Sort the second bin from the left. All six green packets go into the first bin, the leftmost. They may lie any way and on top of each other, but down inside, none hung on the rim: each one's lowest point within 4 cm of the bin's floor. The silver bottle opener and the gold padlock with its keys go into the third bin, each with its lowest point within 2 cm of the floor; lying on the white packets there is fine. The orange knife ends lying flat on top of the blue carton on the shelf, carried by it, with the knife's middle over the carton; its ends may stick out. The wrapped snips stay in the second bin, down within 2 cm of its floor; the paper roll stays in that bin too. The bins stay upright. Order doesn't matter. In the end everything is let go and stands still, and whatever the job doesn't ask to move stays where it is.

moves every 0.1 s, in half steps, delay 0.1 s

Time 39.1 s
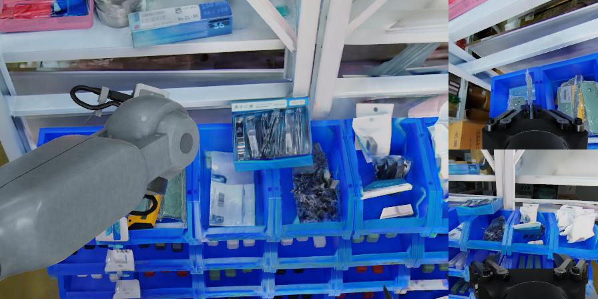C555 R566725353487528595599497515090e610710195 L455714394468581549593537500006e432617291

L432500498501494482494
L452524499503496488494e477496487
L478544503e500502502
L484550499500500500494
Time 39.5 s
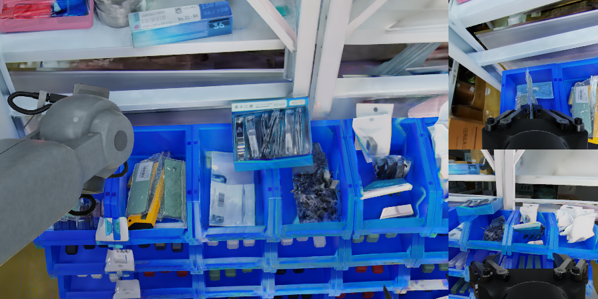C555 R566725353487528595599497515090e610710195 L445719393475583549596528503006e425617288

L492528502
L494520504
L496520506e514500507
L498526502e518500509
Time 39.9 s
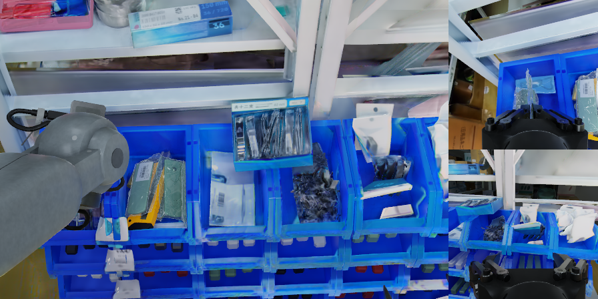C555 R566725353487528595599497515090e610710195 L444726393475584549596527503006e426619289

L496520502
L496510506
L498512504
L500512504
